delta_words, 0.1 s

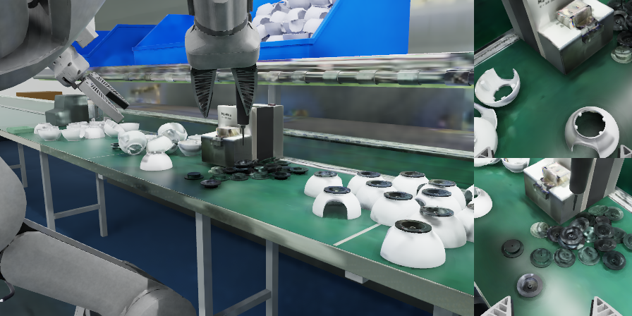R -19 57 708, 1 72 69, 100 -5 4, 60. L -280 86 1011, 65 72 22, 11 20 -97, 91. Camera 224, 0 20 98, 100 1 0

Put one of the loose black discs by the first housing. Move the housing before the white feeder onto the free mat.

R right 1 down 11 away 21 tipnear 8 ccw 5 open 1 L right 12 down 11 tipnear 2 cw 4 tipleft 5 open 1
